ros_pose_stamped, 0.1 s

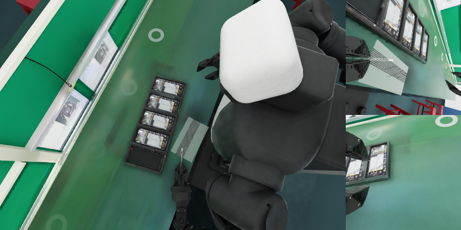R 198 -235 151, 50 14 -85, -87 7 -50, 48. L 128 196 43, 31 -84 -44, -94 -34 0, 4. Camera 165 212 959, 10 -24 -97, -92 -39 0
right_pose: {position: {x: 0.1980, y: -0.2352, z: 0.1506}, orientation: {x: -0.670, y: 0.691, z: -0.128, w: 0.238}}
right_gripper: {position: 0.0478}
left_pose: {position: {x: 0.1276, y: 0.1959, z: 0.0429}, orientation: {x: 0.696, y: -0.486, z: 0.433, w: 0.305}}
left_gripper: {position: 0.0036}

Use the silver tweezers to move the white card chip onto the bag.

right_pose: {position: {x: 0.1981, y: -0.2350, z: 0.1506}, orientation: {x: -0.670, y: 0.691, z: -0.128, w: 0.239}}
right_gripper: {position: 0.0488}
left_pose: {position: {x: 0.1284, y: 0.1950, z: 0.0357}, orientation: {x: 0.695, y: -0.486, z: 0.433, w: 0.305}}
left_gripper: {position: 0.0010}
